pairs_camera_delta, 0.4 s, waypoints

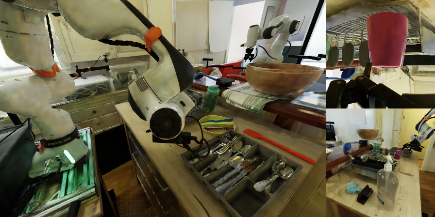R 38 14 614, 10 -5 99, -100 -3 9, 84. Camera 425, -6 -90 -44

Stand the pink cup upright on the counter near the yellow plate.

position x=+14 y=-2 z=-6 rotation rx=+1.8 ry=+2.1 rz=-2.2
